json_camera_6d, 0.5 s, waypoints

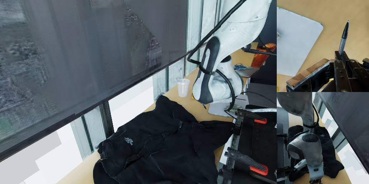R 363 55 874, 13 56 82, -99 8 11, 7. Camera 511, -9 -91 -41
{"arm": {"position": [0.363, 0.055, 0.874], "rotation": [0.003, 0.824, -0.567, -0.991, 0.079, 0.109], "gripper": 0.007}}

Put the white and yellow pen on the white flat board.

{"arm": {"position": [0.455, 0.039, 0.903], "rotation": [-0.394, 0.799, -0.454, -0.856, -0.138, 0.499], "gripper": 0.000}}
